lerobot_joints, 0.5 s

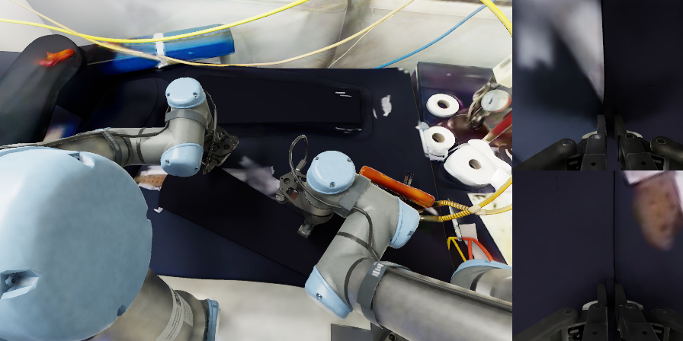R joints -31 -90 -141 -38 90 -5, 292 -80 18, 0 0 -100, 89 -46 0, 9. L joints -85 -101 -129 -40 90 123, 448 217 20, 0 0 -100, -88 48 0, 9. Camera 72 1 758, 44 10 -89, 11 -99 -6
{"right_j1.pos": -31.5, "right_j2.pos": -90.3, "right_j3.pos": -141.2, "right_j4.pos": -38.4, "right_j5.pos": 90.2, "right_j6.pos": -4.6, "right_grip.pos": 10, "left_j1.pos": -84.6, "left_j2.pos": -101.2, "left_j3.pos": -128.7, "left_j4.pos": -40.1, "left_j5.pos": 89.8, "left_j6.pos": 123.4, "left_grip.pos": 10}

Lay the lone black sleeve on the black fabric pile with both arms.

{"right_j1.pos": -31.6, "right_j2.pos": -87.0, "right_j3.pos": -139.1, "right_j4.pos": -43.7, "right_j5.pos": 89.8, "right_j6.pos": -5.8, "right_grip.pos": 0, "left_j1.pos": -84.0, "left_j2.pos": -98.1, "left_j3.pos": -127.4, "left_j4.pos": -44.6, "left_j5.pos": 89.8, "left_j6.pos": 122.9, "left_grip.pos": 0}
